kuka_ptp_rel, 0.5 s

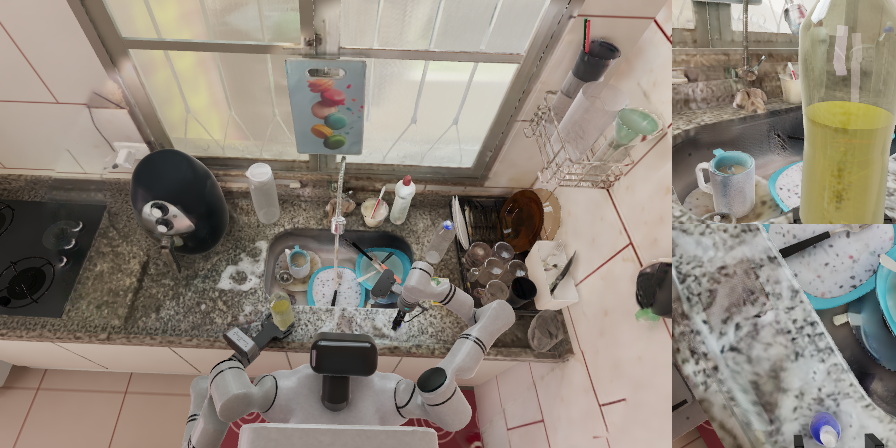R joints 52 75 -110 -107 -99 -108 185, 277 -201 56, 0 0 -100, 87 -50 0, 56. L joints 43 -100 105 109 61 41 -77, 266 176 32, 77 -56 -31, -59 -81 0, 61. Camera -151 10 1281, 54 0 -84, 4 -100 2

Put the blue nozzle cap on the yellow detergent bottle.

R: PTP_REL {A1 -0.76, A2 0.48, A3 -0.65, A4 -0.14, A5 -0.92, A6 0.65, A7 -0.29}
R: GRIP(56.1)
L: PTP_REL {A1 0.15, A2 0.09, A3 0.14, A4 0.57, A5 0.16, A6 -0.23, A7 -0.31}
L: GRIP(44.9)
